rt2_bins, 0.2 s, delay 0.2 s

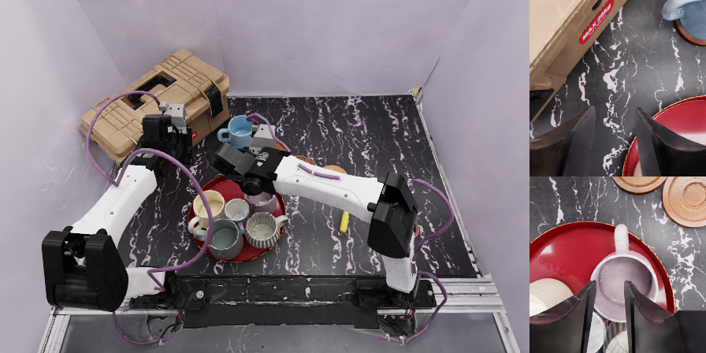R 290 62 167, 73 -3 -68, -13 -99 -10, 28. L 372 279 163, 77 -1 -63, -2 -100 -2, 35. Camera -126 22 852, 51 2 -86, 0 -100 -3

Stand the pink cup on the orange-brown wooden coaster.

0 131 138 125 130 131 117 179 120 138 127 128 128 127 155
